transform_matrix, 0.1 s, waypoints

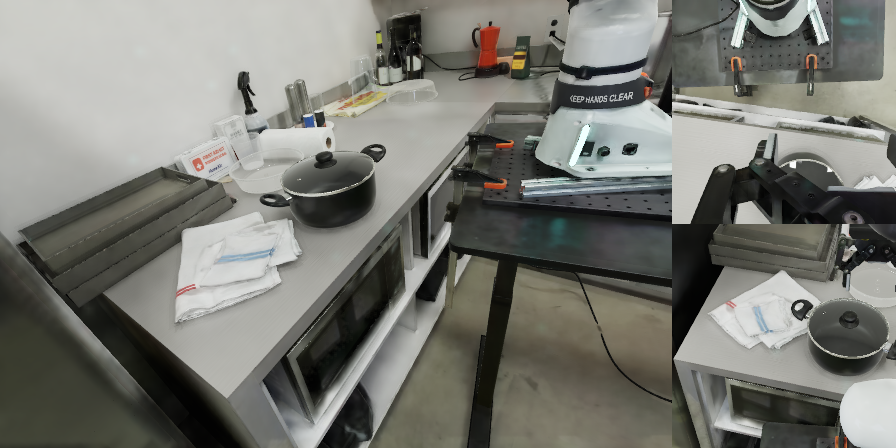R 242 70 506, -21 -3 -98, 4 100 -3, 84. Camera 112 721 459, 45 -70 -55, -88 -43 -17
matrix: -0.977 0.037 -0.209 0.242 0.043 0.999 -0.026 0.070 0.207 -0.034 -0.978 0.506; gripper: 0.084

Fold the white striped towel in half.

matrix: -0.981 -0.047 -0.188 0.269 -0.042 0.999 -0.031 0.083 0.189 -0.023 -0.982 0.486
